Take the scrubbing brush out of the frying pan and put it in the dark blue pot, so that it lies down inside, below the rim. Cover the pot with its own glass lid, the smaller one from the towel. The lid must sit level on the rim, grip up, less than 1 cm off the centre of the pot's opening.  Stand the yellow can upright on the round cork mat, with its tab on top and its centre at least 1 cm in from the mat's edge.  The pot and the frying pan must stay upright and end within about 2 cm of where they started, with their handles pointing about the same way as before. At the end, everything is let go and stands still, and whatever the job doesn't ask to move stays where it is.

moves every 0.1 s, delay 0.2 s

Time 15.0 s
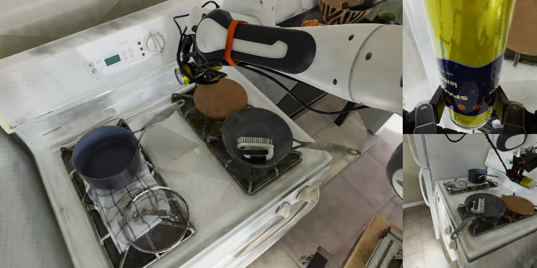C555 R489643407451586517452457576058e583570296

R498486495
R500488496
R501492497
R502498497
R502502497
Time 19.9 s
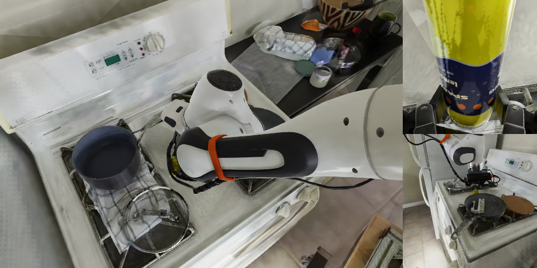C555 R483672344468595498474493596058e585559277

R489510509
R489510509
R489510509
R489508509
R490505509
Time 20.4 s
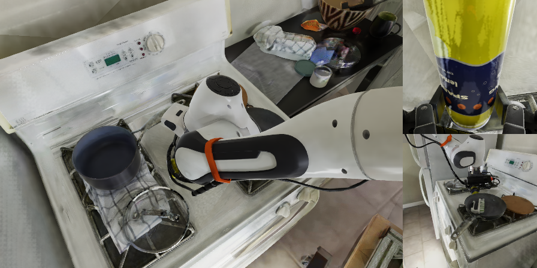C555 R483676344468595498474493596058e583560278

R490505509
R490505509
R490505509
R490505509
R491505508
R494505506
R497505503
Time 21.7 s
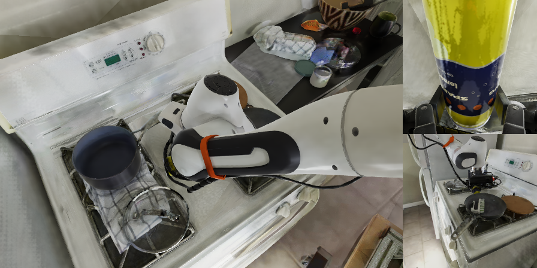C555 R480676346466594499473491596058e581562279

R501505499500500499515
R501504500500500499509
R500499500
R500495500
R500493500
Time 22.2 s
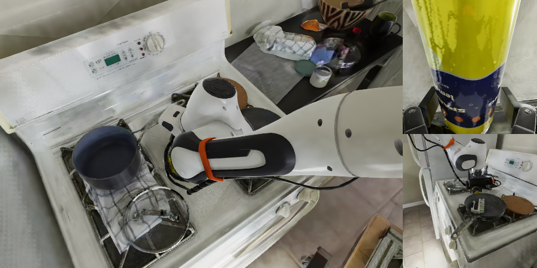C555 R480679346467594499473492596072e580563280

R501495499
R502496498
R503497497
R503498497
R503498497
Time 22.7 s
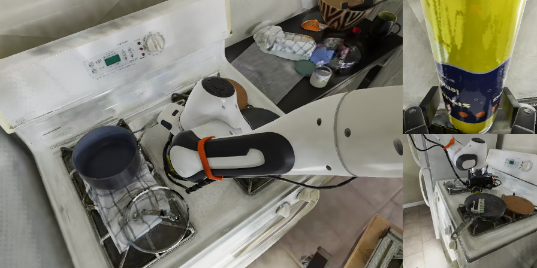C555 R479678347466594499473491596072e580563280

R507497498501500495513
R510495499503501490513
R514493500505503484510
R514491502507504479500
R513492503508505477500
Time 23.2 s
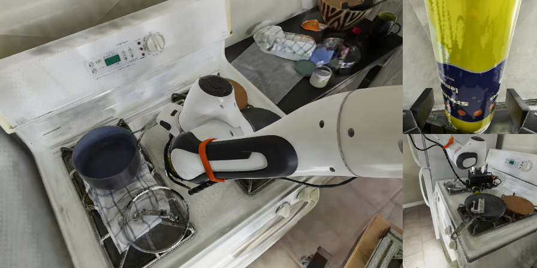C555 R481678347471596501471491595084e580562279

R512494505509505476500
R512498508510506475500
R511503510511506475500
R504507511508505482500
R501510511508505484500
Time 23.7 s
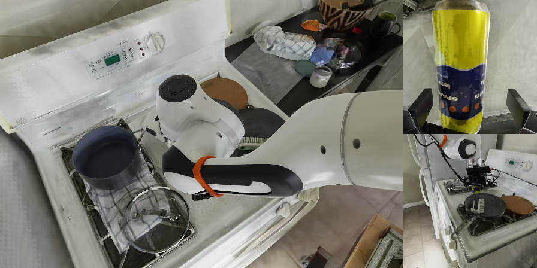C555 R489673346503599512471490595085e577563275

R501511512507504485500
R503511512508504484500
R500509510507504487500
R499509510507503488500
R500509510507503488500
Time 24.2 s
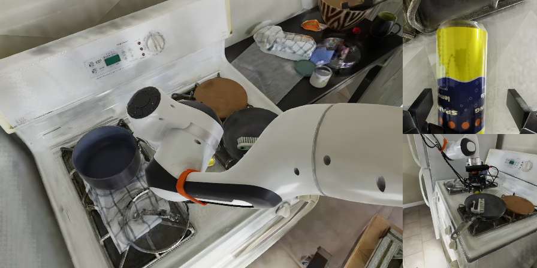C555 R492675347520596517471489595085e571567274

R499508509505503491500
R497507507504503494500
R496505506503502496500
R496503506503502497500
R496503505503502498500
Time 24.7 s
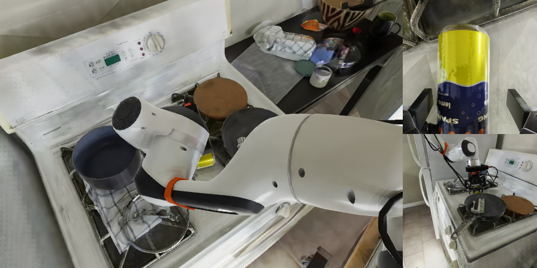C555 R493677349530593520471489595085e566571274

R496503504503501498500
R496504503502501499500
R497503501
R499502501
hold
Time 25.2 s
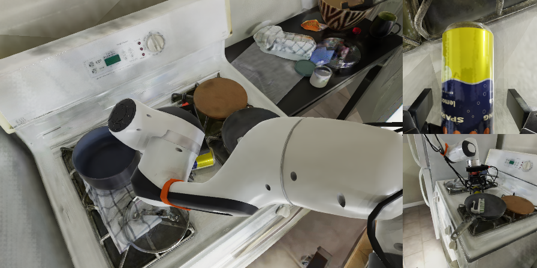C555 R492678350532592522472487595085e565573274

hold
hold
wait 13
R501501498
hold
hold
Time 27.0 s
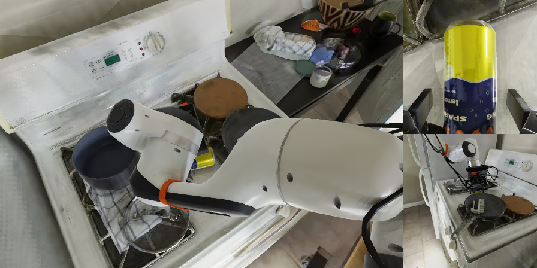C555 R492678350532592522473486595085e564573274

hold
hold
hold
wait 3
R500500501500500500460
R500500501500500500460
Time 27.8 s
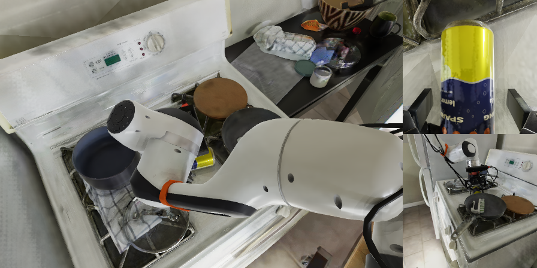C555 R492678350533592522473487595085e564573274

R500500501500500500460
R500500501500500500460
R500500501500500500460
R500500501500500500460
R500500501500500500460
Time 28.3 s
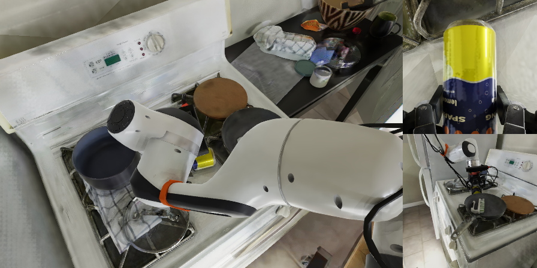C555 R492678350533592522473487595058e564573274

R500500501500500500460
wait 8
R499487499
R498474497500500502490
R496451490500499507490
R494431484499499512490
R496420478498499518490
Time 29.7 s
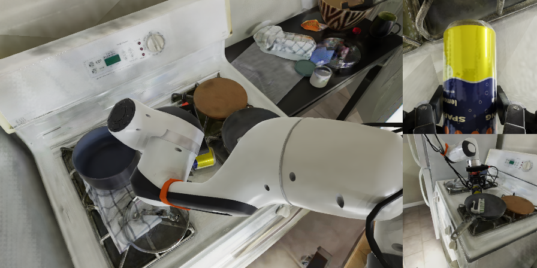C555 R492676350532592522473486595058e566571274

R499417472496499523490
R503426476494499526490
R507436481493498528490
R513449497492498529490
R518458512492498529490
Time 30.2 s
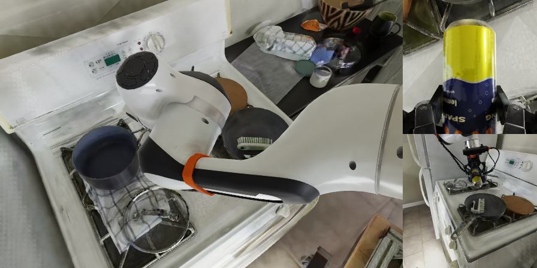C555 R489649346510597521477482596058e581559270

R521470525492498526490
R521477533493498524490
R517483533494499521490
R514487535495499520490
R511488537495499520490
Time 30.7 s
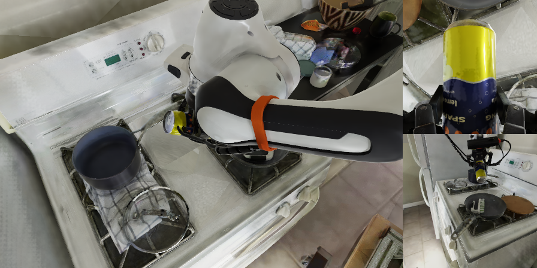C555 R496636353479597511481485597058e599552269

R510488539495499520490
R510488543495499521490
R509489546496499522490
R505492542497499519490
R503494544497499520490
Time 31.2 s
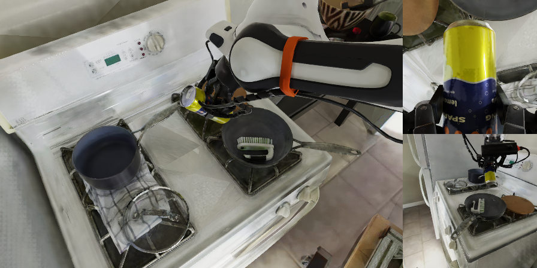C555 R504633367456590502484490598058e603551272

R500494546496499521490
R497493539496499518490
R499494543496499519490
R498495546496498521490
R496495538497498517490
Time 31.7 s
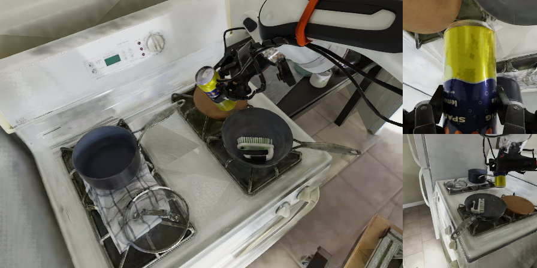C555 R509633380436577497487493599058e601554278

R499499543497499518490
R499501546497499519490
R497500540497499518490
R499505542497498517490
R498506539498498516490
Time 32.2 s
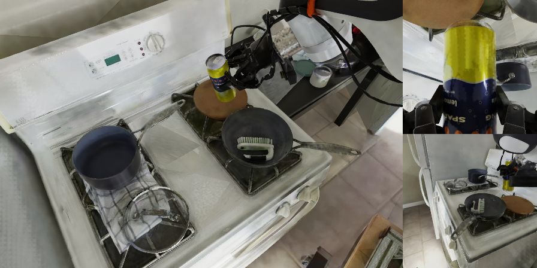C555 R512635392421561492489498599058e597559288

R496506536498498515490
R496505533499499514490
R494502526500499511490
R492501521500499509490
R491500516501499507490
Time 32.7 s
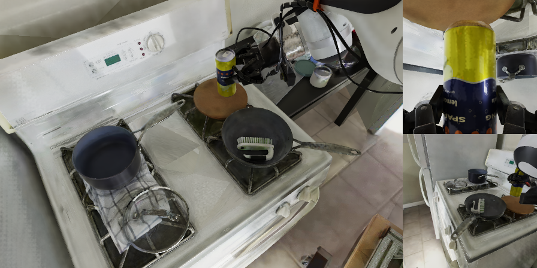C555 R516641403412546490489501599058e595566300

R491499514501499506490
R492500513501499506490
R493500512501499506490
R494501512501499506490
R495501512501499506490
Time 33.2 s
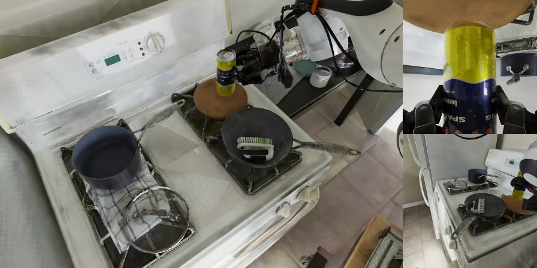C555 R516643406410542489489502599058e594570304

R494498511501499505490
R493495510501499505490
R492493508502499504490
R492492507502499504490
R492492507502499504490
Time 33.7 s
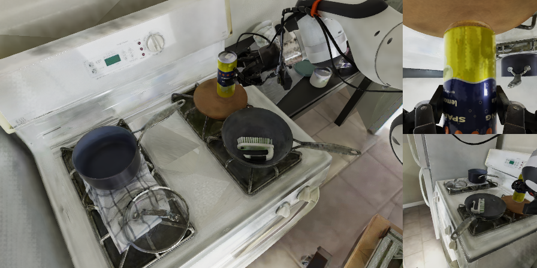C555 R517646407409541488488502599058e594572306

R493492507502499504490
R494494506501499503490
R497498504
R498500503
hold
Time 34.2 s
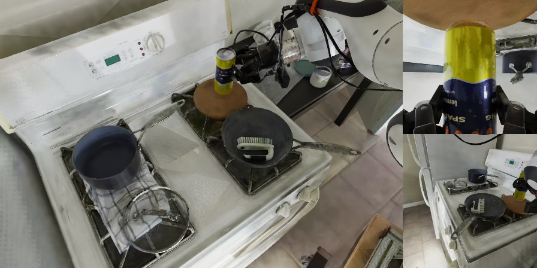C555 R515644409408538488488501599058e594573307

hold
hold
R501499499
R501499498
R501499498
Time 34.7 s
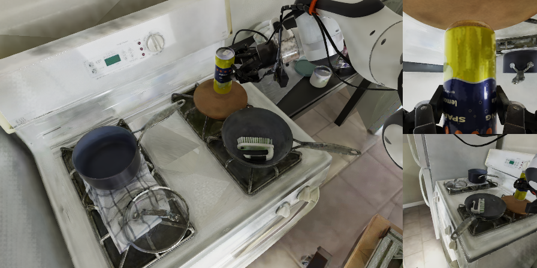C555 R515644410408537488487500599058e594574308

R501499498
R501499498
R501499498
R501499498
R501499498
R501499498
R501499498
R501499498
R501499498
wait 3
R500503499
R500507499
R499508500
R499510500
R499511502
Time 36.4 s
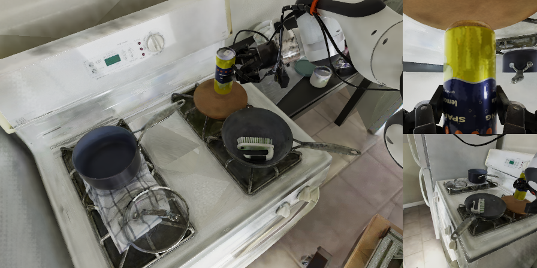C555 R515644409408537488487501599058e594574307

R499512503
R499513504
R499514505
R498514506
R498515507
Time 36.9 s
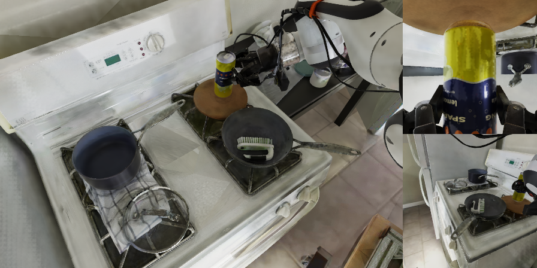C555 R515646408408537487487502599058e594574308

R498516507
R498513508
R498514508
R497514508
R497512508
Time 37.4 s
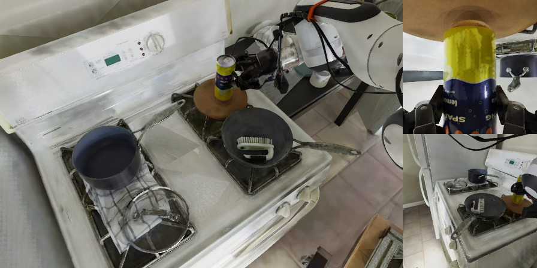C555 R515649407408537487486502599058e593574308

R497513509
R497514509
R497516509
R497517509
R497516509
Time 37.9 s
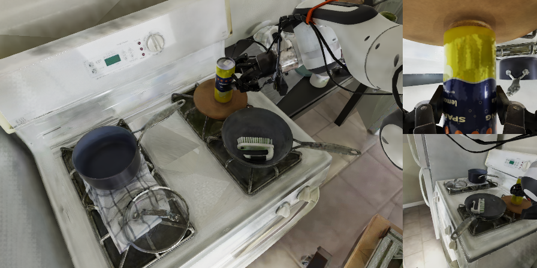C555 R515652407408537486486502599058e593575309

R500500500500500500490
hold
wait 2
R500500500500500500530
R500501500500500500530
R500501500500500500530
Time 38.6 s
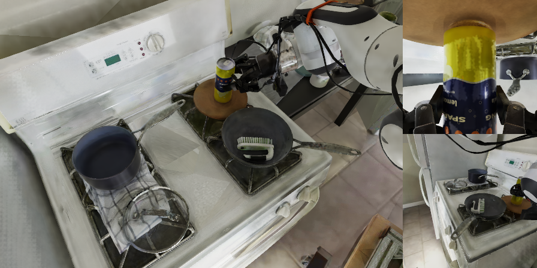C555 R515652407408537487486502599058e593575309

R500502501500500500523
R501506501500500499514
R501507501499500499506
R501507501
R500506501
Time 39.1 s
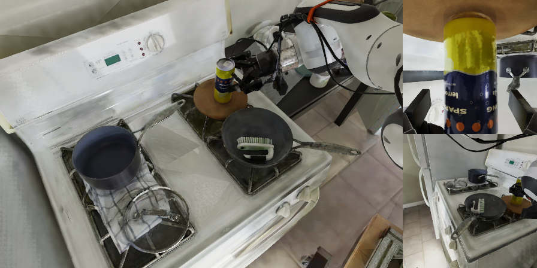C555 R515650407408536487486501599088e594575309

R500505501
R499504502
R499503502
R499502502
R499501502
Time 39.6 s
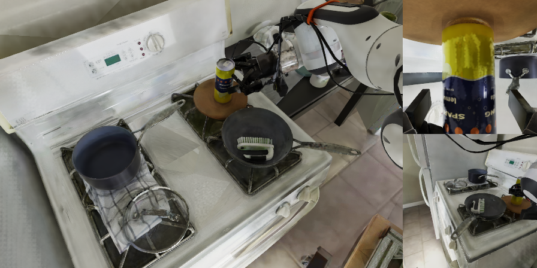C555 R515651407408536486486502599088e594575309

R507497504
R515493505
R530483505
R542475504500500498500
R548472495501501492500
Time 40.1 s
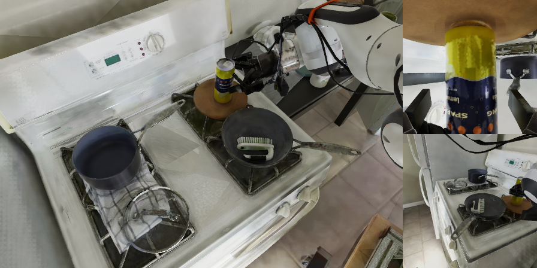C555 R517651408408536487487502599088e594575309

R550472487501502487500
R537476481500502488500
R528487471499504485500
R523500464500505480500
R519508455500506476494
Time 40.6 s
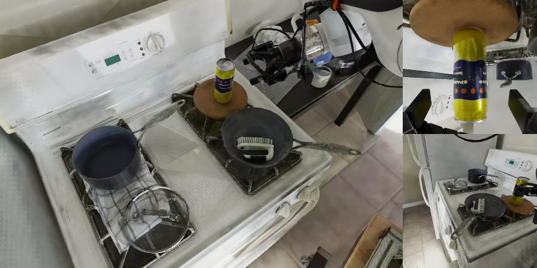C555 R533644409412546488487501599088e600569305

R516507447501506475494
R513502441501506476495
R512499438502506478500
R511497448501505484500
R511498447501505485500
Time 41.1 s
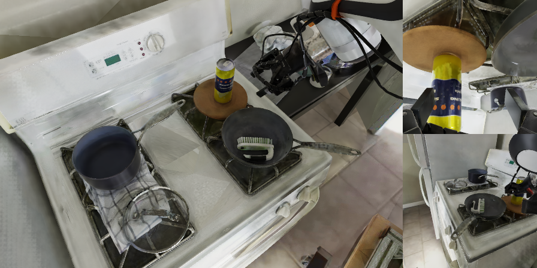C555 R539647394432573493492503600082e603558289

R513501447501505483500
R512502455501504486500
R508502451502504485500
R508503449502505483500
R507503456502504486500
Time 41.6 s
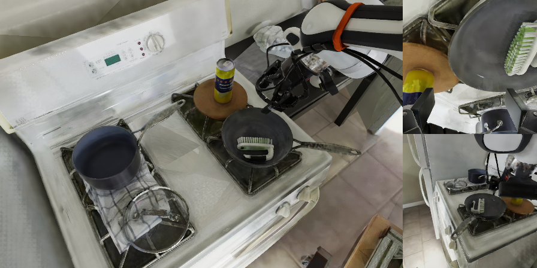C555 R541648381448585495495503600082e609552276

R505504455502504487500
R506506457502504488500
R507508460502504488500
R505506466502504491500
R503508473501503494500
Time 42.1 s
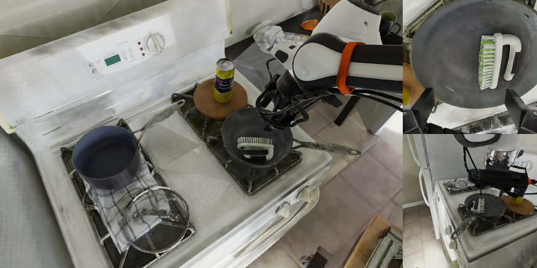C555 R543650367466594498498502600082e615549268

R502509479501503496500
R502511484501502498500
R501511487
R500509488501502499500
R500508488
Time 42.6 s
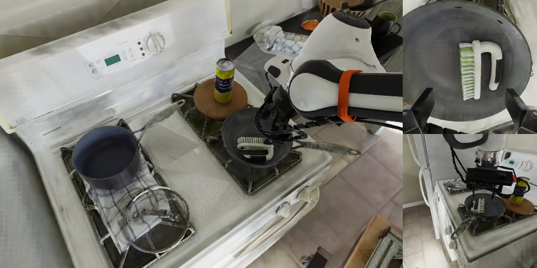C555 R543654360474597499500501600082e617548265

R499508488501502498500
R499508489
R499506490
R500504493
R501502494
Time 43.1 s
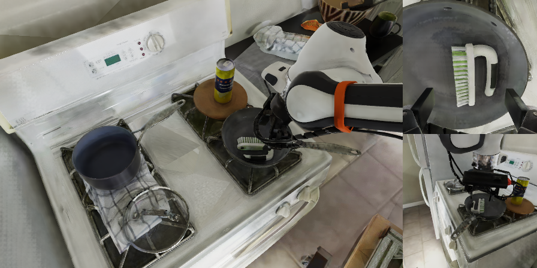C555 R542657357476597499500501600082e617548265

R501501495
R501501495
R501501495
R501500495
R501499496
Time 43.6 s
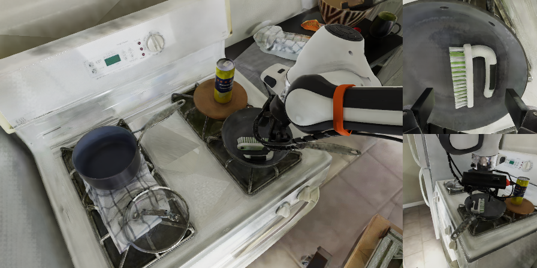C555 R542658357476597499501501600082e617548264

R502498497
R502498499
R502499500
hold
hold
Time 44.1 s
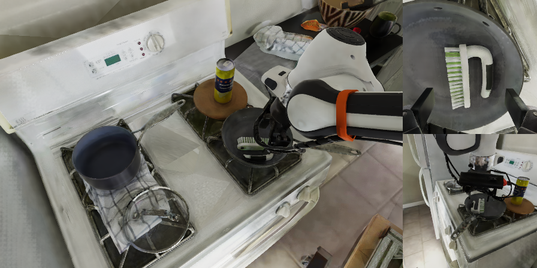C555 R542658355476597500502500600082e618548263

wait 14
R499499502
R499499502
R497506502
R496513502
R495519501
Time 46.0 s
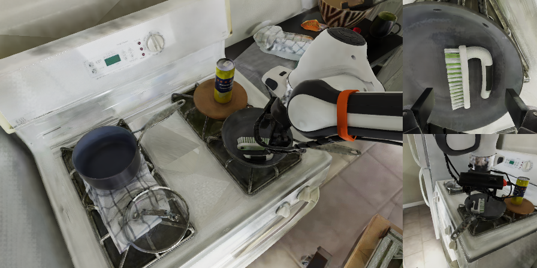C555 R543658355476597500502500600082e618548264

R494521500
R493520498
R494513497
R494510495
R494508494499500503500
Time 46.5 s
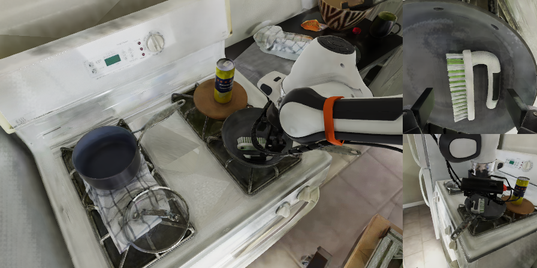C555 R542664357478598501502499600082e615549266

R494509494499500503500
R494510493499499503500
R494511493499499503500
R495509493499499503500
R496506494499499503500
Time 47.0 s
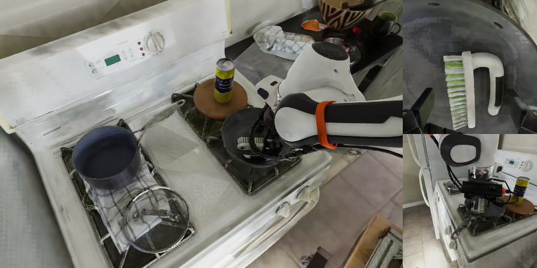C555 R541667357478598501502499600082e613549268

R496504494
R496502494499499503500
R497501494
R497501494
R498501494
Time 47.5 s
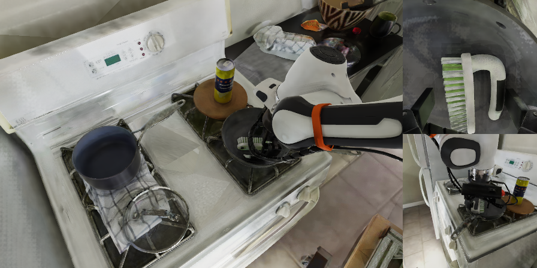C555 R540669357478598501502499600082e612549268

R499500496
R500499497
R501498499
R501498499
R501498500
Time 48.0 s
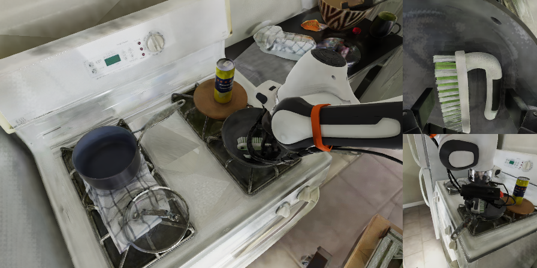C555 R539669355476597500501500600082e612549268

R501498500
R501498500
hold
hold
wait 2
R501501499500500499460
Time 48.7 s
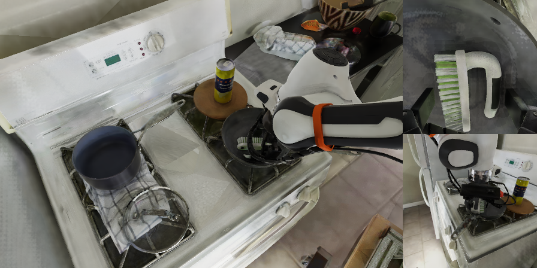C555 R540669355476597500501500600082e612549268

R501500500500500500460
R501500500500500500460
R501500500500500500460
R500500500500500500460
R500500500500500500460
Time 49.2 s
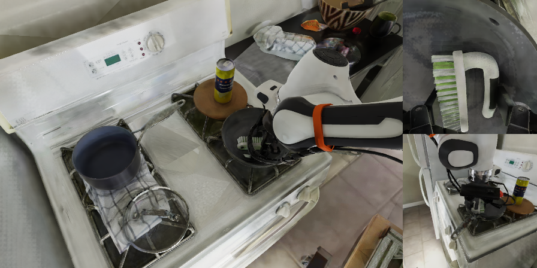C555 R540669355476597500501500600064e612549268

R500500500500500500460
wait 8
R500493500
R499487500
R496474500
R494464500
R484454501499502499490
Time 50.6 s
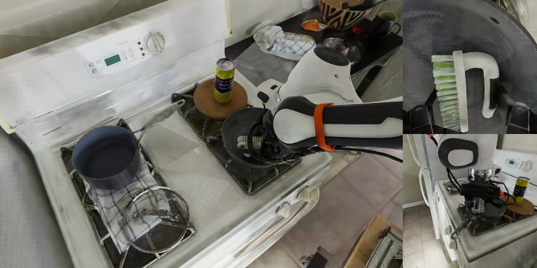C555 R539668355475597501501500600064e613549267

R476449503499504498490
R467455502499504497490
R462464501499505497490
R459473501499505496490
R467483502498504496490
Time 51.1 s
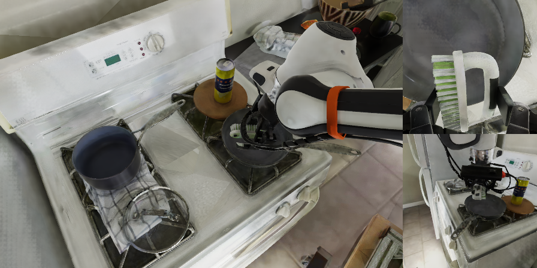C555 R531652355472596501502499600064e616548264

R464488503498504496490
R461491503499504495490
R455490501499505495490
R461493501499504495490
R459493501499504496490
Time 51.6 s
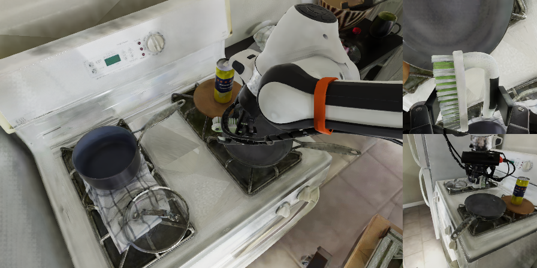C555 R518643353471596501504500600064e612549265

R458494501499505496490
R454493500499505495490
R460495501499504495490
R458495501499504495490
R456496502500505495490
